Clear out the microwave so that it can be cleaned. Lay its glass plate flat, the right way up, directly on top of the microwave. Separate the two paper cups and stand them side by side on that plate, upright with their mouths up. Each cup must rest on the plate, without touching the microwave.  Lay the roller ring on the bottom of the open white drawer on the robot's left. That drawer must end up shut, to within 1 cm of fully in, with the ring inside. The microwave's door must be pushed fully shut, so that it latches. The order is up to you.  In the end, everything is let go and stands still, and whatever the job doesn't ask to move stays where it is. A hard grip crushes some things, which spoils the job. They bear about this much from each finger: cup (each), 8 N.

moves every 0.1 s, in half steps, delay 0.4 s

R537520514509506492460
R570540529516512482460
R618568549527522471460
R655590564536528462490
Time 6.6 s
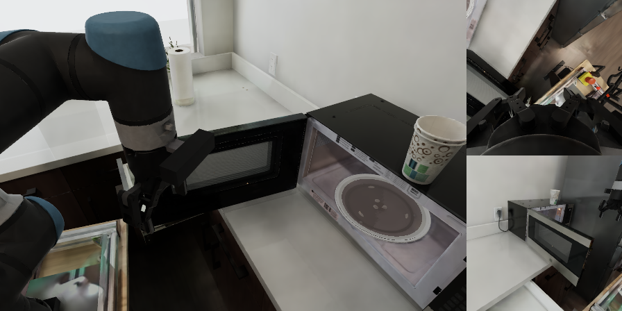C537 R466595328499600501455501411085

R679604574541532457460
R692612578544534451469
R697616581546536450484
R699618582547536448485
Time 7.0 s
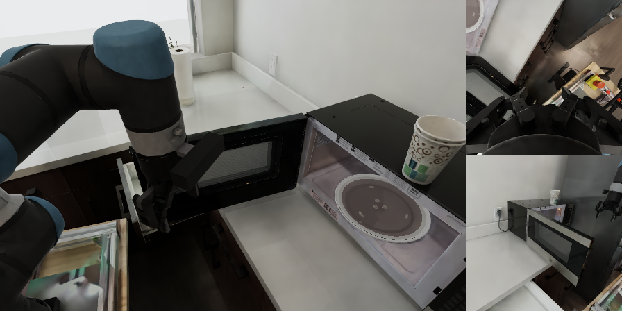C537 R476600332509599508450511414061

R700620584549536450489
R699620585549536450500
R696620585549536450500
R693620585549536450500
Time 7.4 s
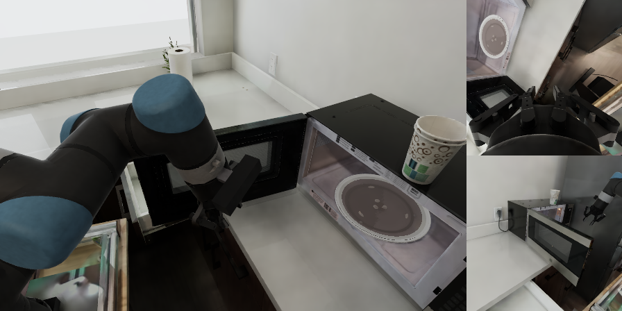C537 R500613341532592523444538426034

R684620585546534455500
R677620584544530459500
R665618579540526466500
R652616578536522473500
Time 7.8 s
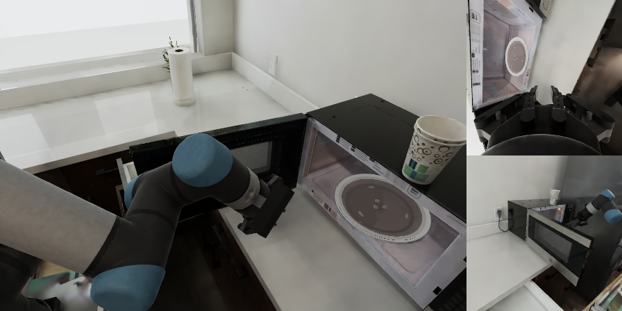C537 R526626351555577533445563445030

R637612571531516480500
R624606566528514486500
R587582549521510490500
R555558533514506494500
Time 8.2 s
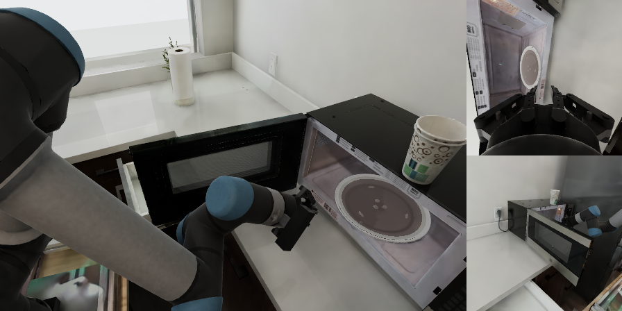C537 R548639360571559537452580464030

R530536519509504497500
R513522510
R506516506
R500512503
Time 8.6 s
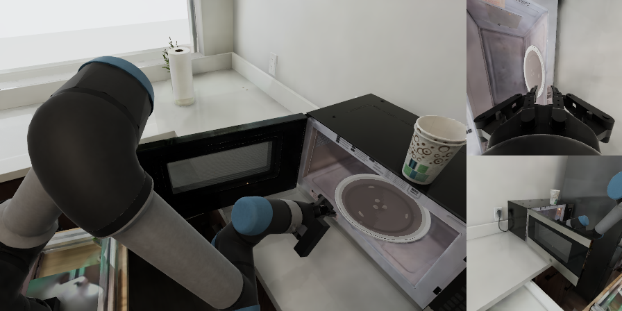C537 R562649367577551539455586476030

R499510501
R499506501
hold
hold
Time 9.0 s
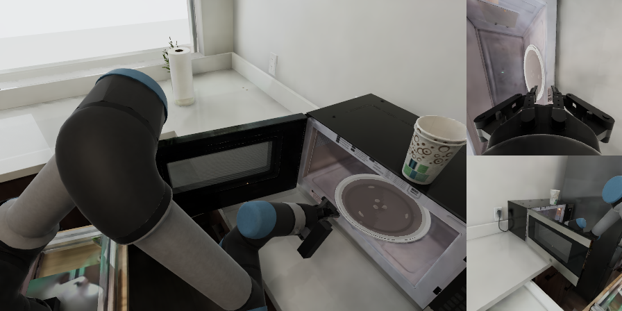C537 R564651368578549539456587478030

hold
hold
R523506506
R547514513
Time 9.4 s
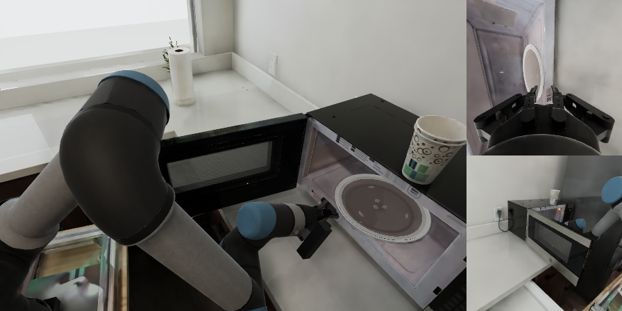C537 R564653369577550539455587478030

R569522519
R583528525
R576528523
R566528522
R551524520
R539522517
R527516513
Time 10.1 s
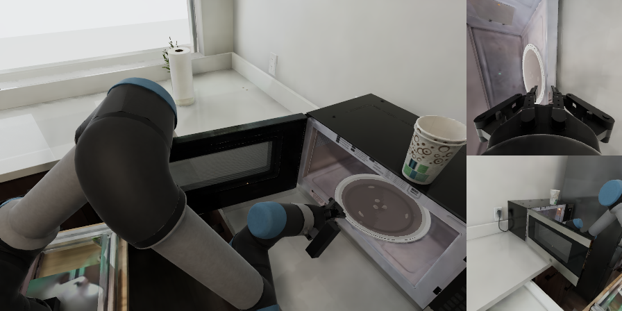C537 R572655371577550539455587478030

R517510509
R510506504
R504504501
R503502500500500500470
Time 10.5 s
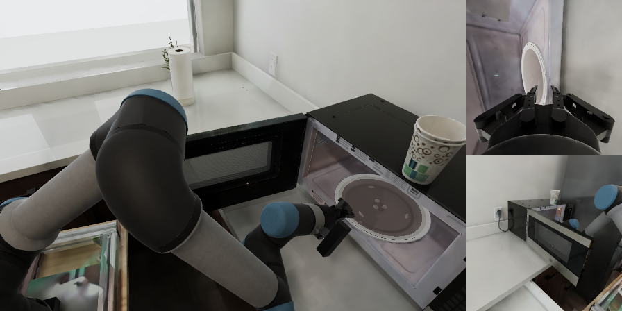C537 R578658373577550539455587478030

R503502500500500500470
R501502501500500500470
hold
R500500500500500500478
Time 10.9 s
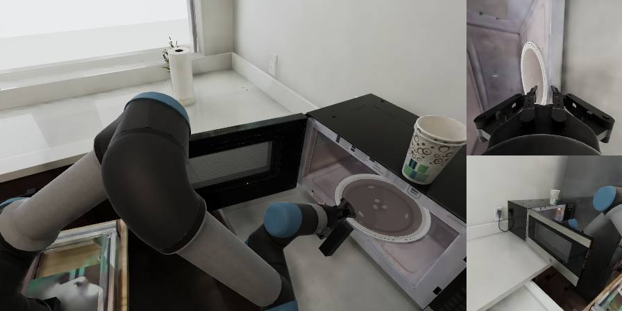C537 R579658374577550539455587478030

R500500500500500500493
R500484500500500500495
R501470501500500500495
R493464496500500500495
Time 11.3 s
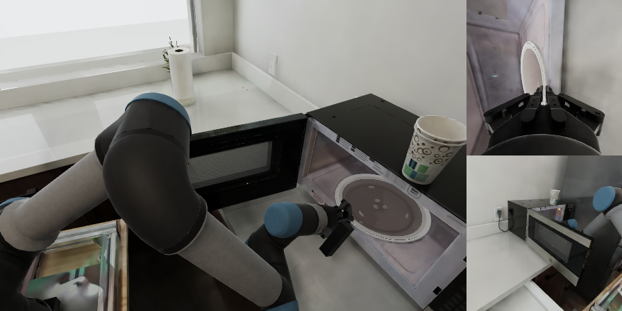C537 R579659374577550539455587478005

R486460491
R472468486
R463478480
R456486476
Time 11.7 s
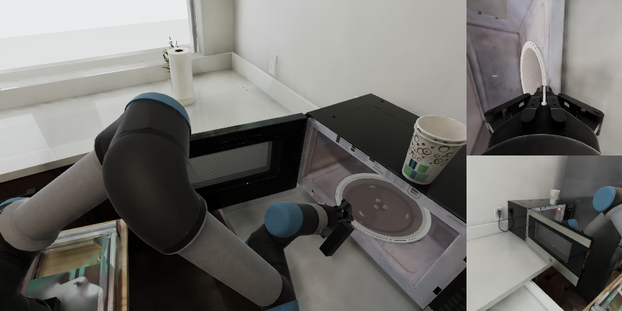C537 R579658374577550539455587478005

R454490473
R463490477
R475490483
R485488490499500499525
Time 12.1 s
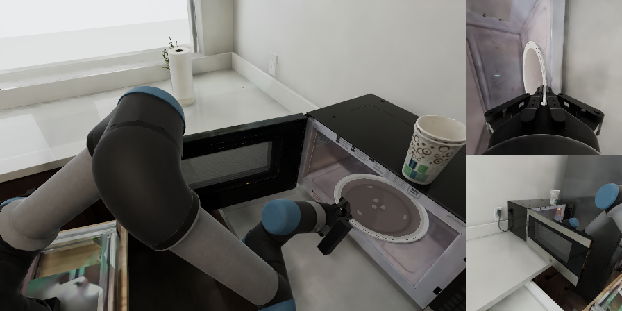C537 R576656373577550539455586478005

R490488493499500499525
R496488496499500499525
R500490497500500497525
R513502504503500492519
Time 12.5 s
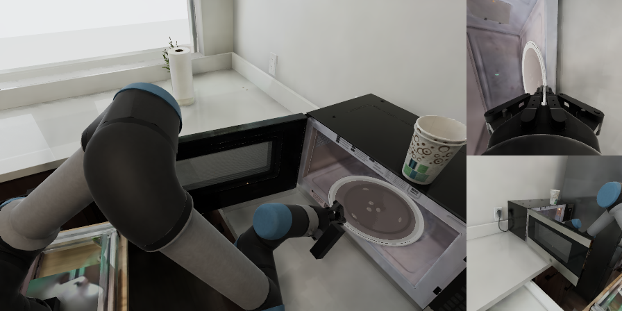C537 R571656370577550539455586478005

R524516510507500485500
R532530516511500480500
R535542519513500476500
R528540517510500482500
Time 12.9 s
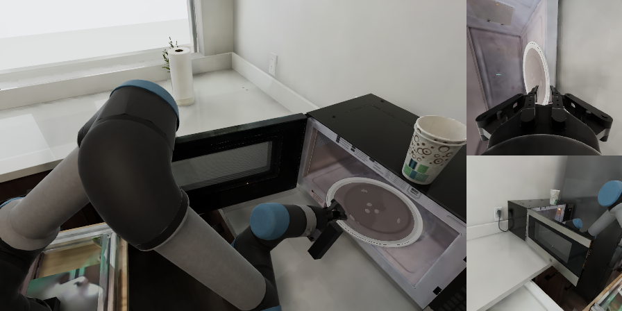C537 R571655370578550539456587478030

R518536513509500489500
R511530511506498494470
R506526509504498499470
R504522507501498501470
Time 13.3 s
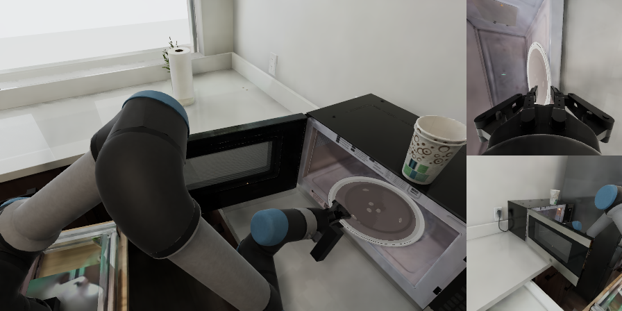C537 R574656371582540541464591481030

R503520506
R503518503500500503478
R503518503500500503494
R503516503501500501493
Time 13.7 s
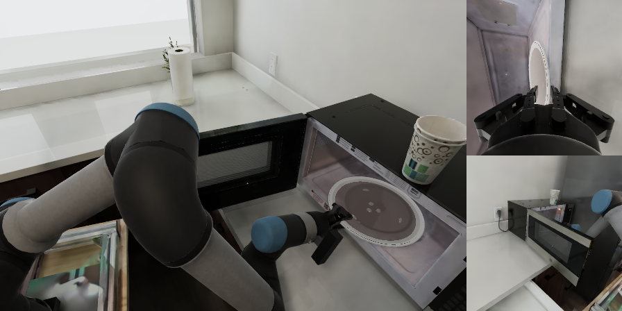C537 R575657372583537542467593483022

R503512503500500500493
R500508503
R499506501
R497506503
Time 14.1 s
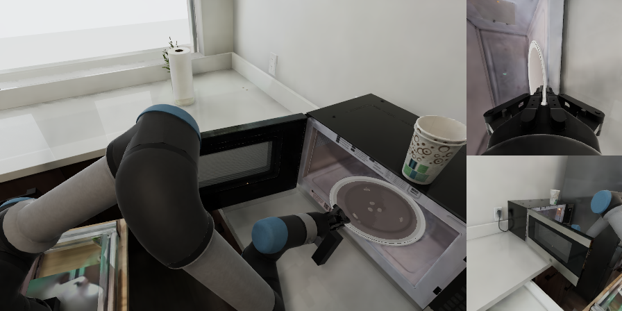C537 R576659372583537542467593483007

R496506501
R496504501
R496504501
R496504501
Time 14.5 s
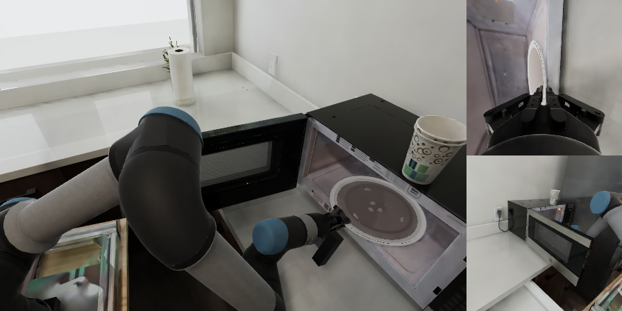C537 R576659372583537542467593483007

R496504501
R496504501
R496504501
R496504501
R496490501
R494474500
R483476494
R472478488
R473492487
R480502489
R487502490
R494500494
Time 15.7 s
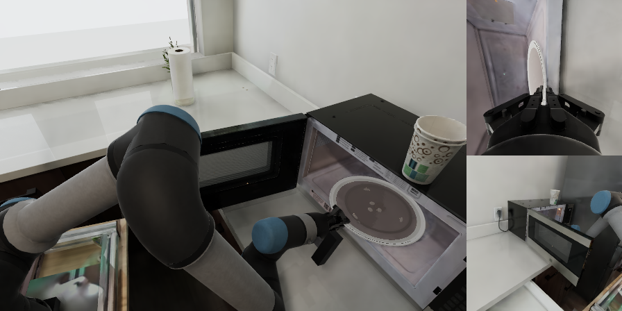C537 R575659372582538542466593483007

R497500494500500500523
R499502496500500500523
R499502496500500500523
R499502496500500500523
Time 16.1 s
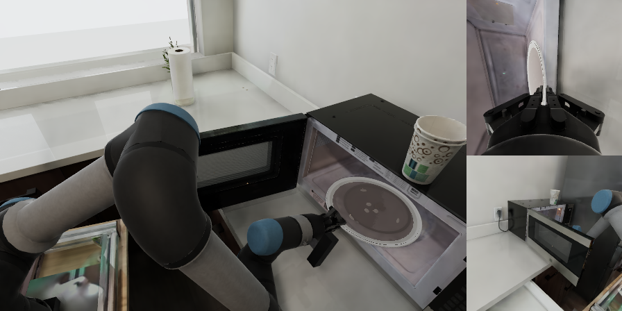C537 R573659371583537542467593483007

R499500496500500500519
hold
hold
hold
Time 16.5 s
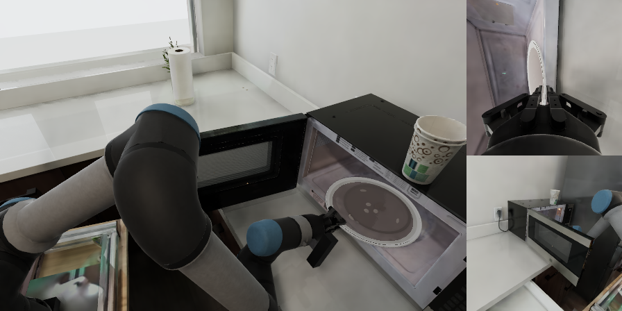C537 R572659371583537542467593483027

R500496500
R501496501
R501496501
R501496501
R501496501
R501496501
hold
R511498506
R523500512
R521502513
R515504510
R510508507501500501470
R506510506500500503470
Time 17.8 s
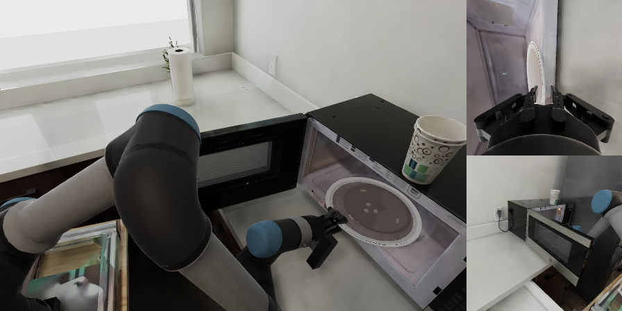C537 R573659371583537542467593483030

R503510503500500503470
R500512503
R500512503500500503478
R500510503500500500491
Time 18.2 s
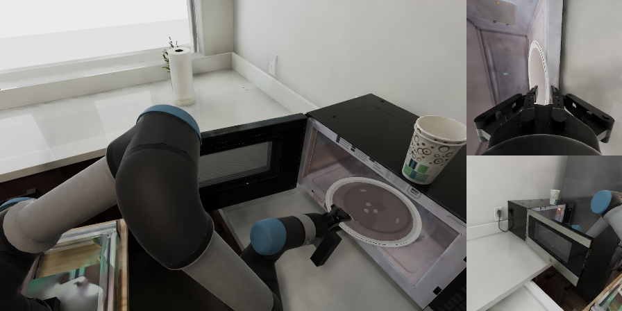C537 R575658372583537542467593483030

R499510501500500500491
R499508501500500500491
R499506501
hold
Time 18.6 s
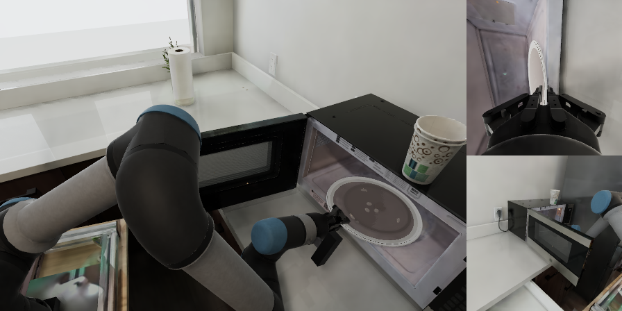C537 R575659372583537542467593483009

hold
hold
hold
R499474499506500492491
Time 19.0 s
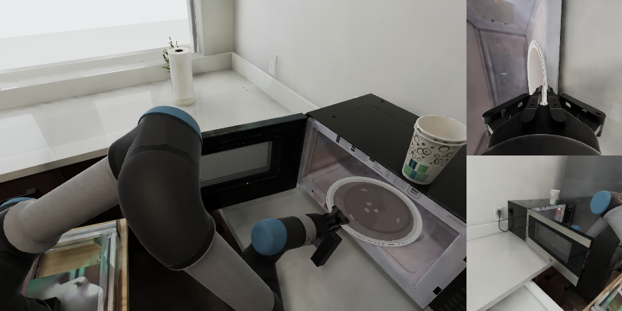C537 R575659372583537542467593483010

R500444500510500482491
R496414499514500472491
R493392496519500465491
R472380483520500461492
R449374471522500456493
R414378455520500461491
R383382444517500463490
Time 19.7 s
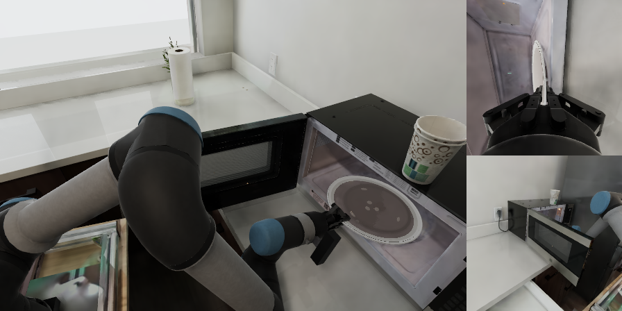C537 R575654372585529544474596487008

R352394435512500472490
R330404429509500480490
R315412426506500486490
R308416425503502489490
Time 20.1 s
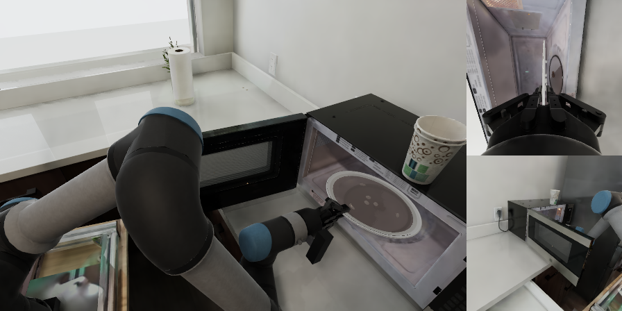C537 R568641369588512545489599496010

R303418425503502492490
R303420425501502493490
R304410432501500493490
R307400440501500493490
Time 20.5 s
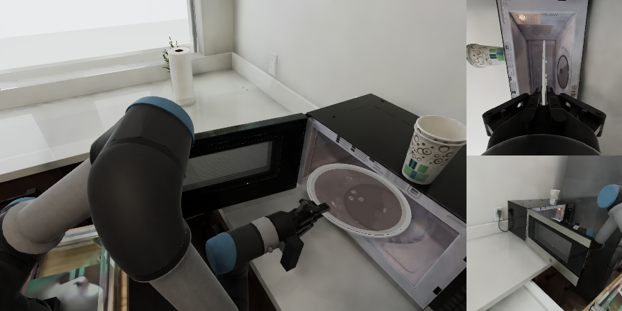C537 R548632361589504546496600499010

R331372470500500494490
R353346496500500494490
R396326532
R432314559
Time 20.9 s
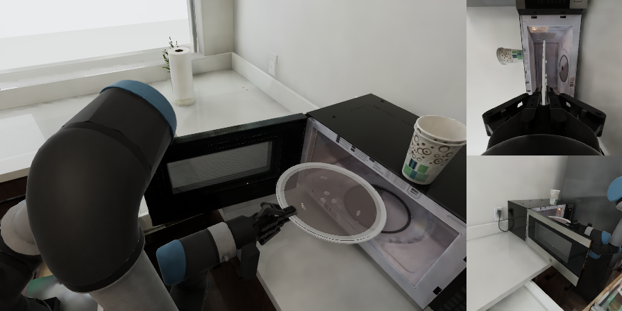C537 R525624352589502545497600500010

R494340590
R544368614
R591408627
R623438634
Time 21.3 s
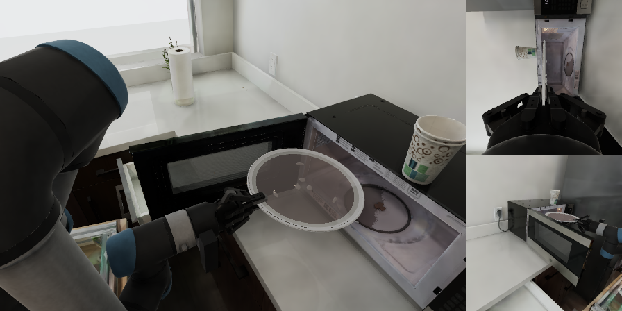C537 R509607352589501545498600501010

R642460633
R652476629
R653488616
R652494606
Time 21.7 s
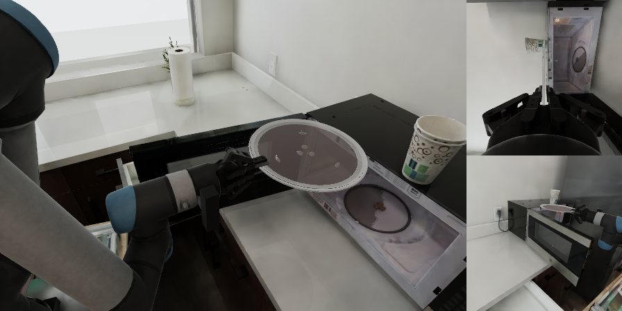C537 R516594366589501545498600500010

R648498593
R645500585
R642502576
R639502573
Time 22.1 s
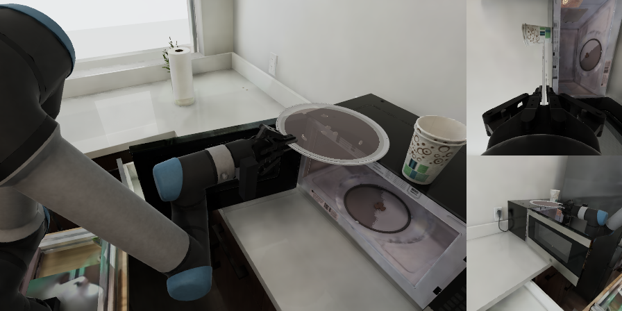C537 R534592381589501545499600500010

R613512558
R584522543
R552526527
R528528514
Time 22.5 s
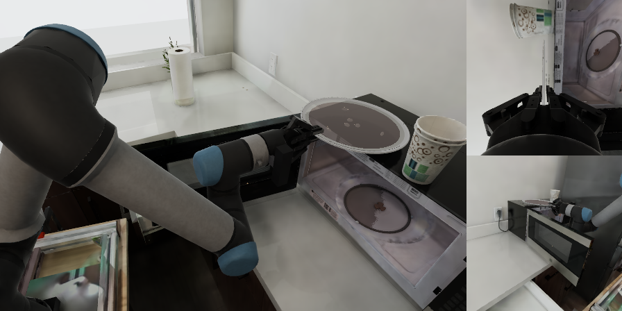C537 R552594391589501545499600500010

R514518506
R506508503
R503500500500500497519
R500496500500500497519
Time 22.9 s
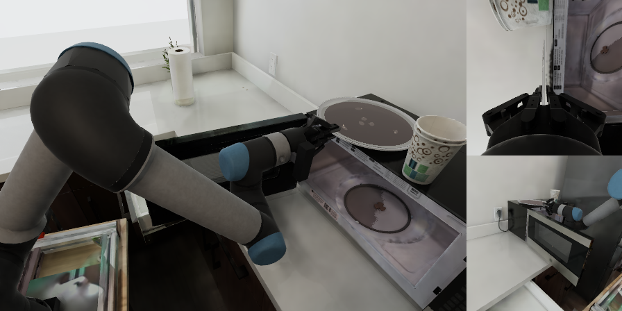C537 R562597396589501545499600500010

R499494499500500497519
R499494499500500497519
R499494499500500497516
hold
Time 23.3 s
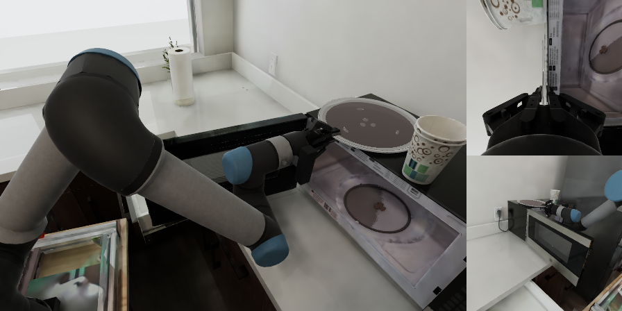C537 R563599396589501545499600500009

hold
hold
hold
hold
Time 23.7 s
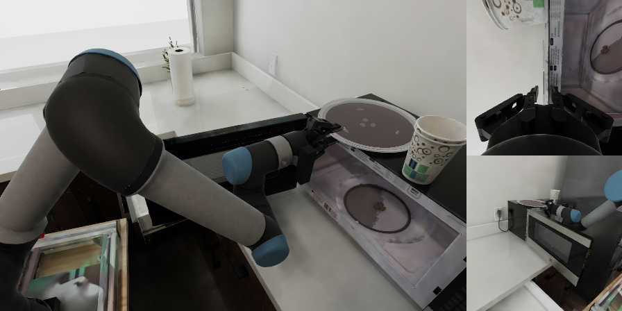C537 R562599396589500545500600500028

R475502486
R447502471
R424510457489498500500
R410516448477494500500
R423534450452488497500
R440548456431482495500
R457562461415478494500
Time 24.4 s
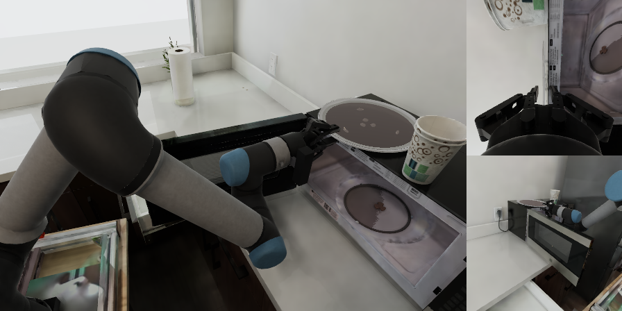C537 R559600395589500546500600500028

R468570464404474493500
R475574466400472492500
R478576466397472492500
R481578466397470492500
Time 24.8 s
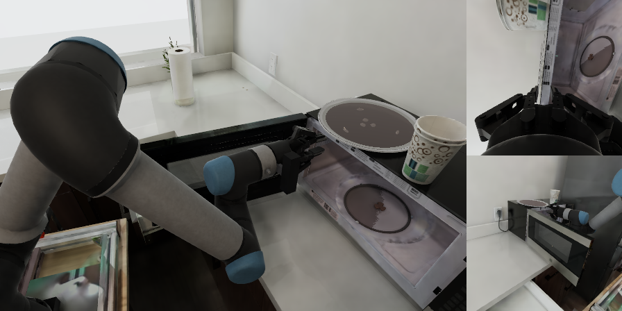C537 R551605389587509549502598479028

R481578466395470493500
R483582469395470493500
R486584469397470492500
R500594483398468491492
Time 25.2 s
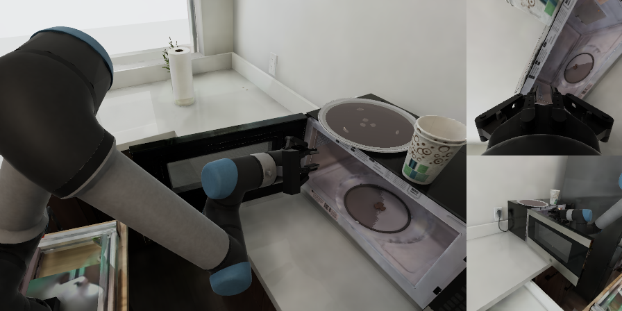C537 R548614385581528551509580441028

R516604496400466489492
R545616526414464489492
R573630552425464489490
R600632573442466490500
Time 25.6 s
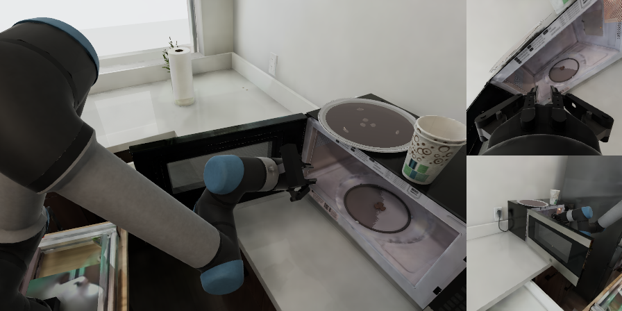C537 R547625381577547544520547414028

R617630587455468491500
R632610592469476494500
R643594595480482497500
R642572588489490497500
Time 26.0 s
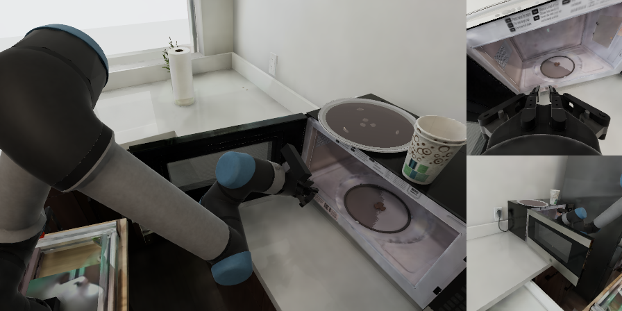C537 R553638384573557536535514407020

R638556580494494500500
R600538559
R566524539
R535514522
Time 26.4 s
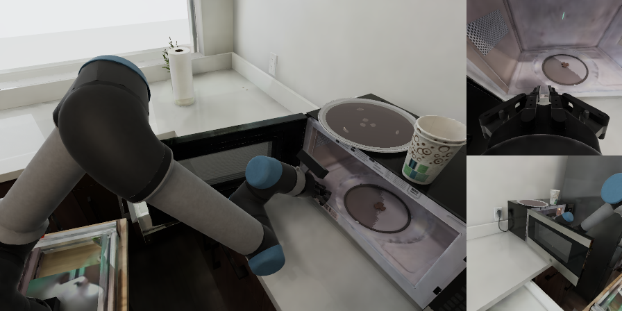C537 R570651395571560536544501410018

R517508511
R506506506
R501506504
R500504503
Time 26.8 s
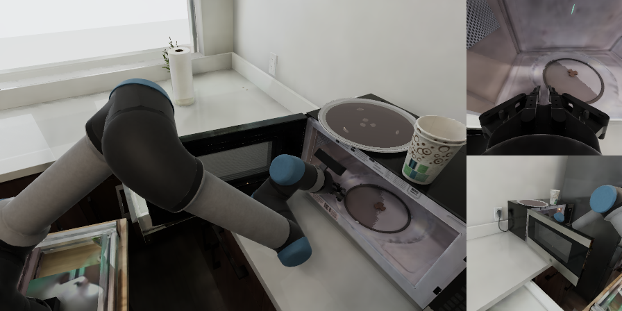C537 R581655402571560536545500411018

R499504501
hold
hold
hold
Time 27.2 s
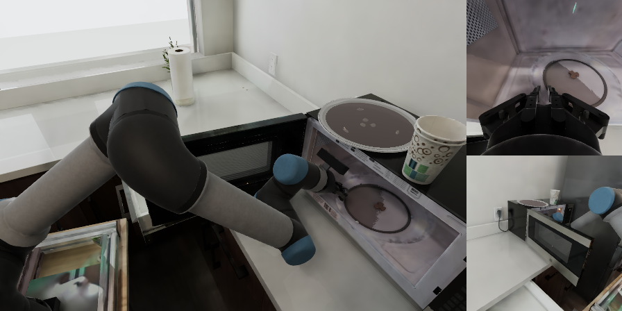C537 R582656402571560536545500411018

hold
R518500510
R539502520
R559502532
R575504539
R573510537
R565516535
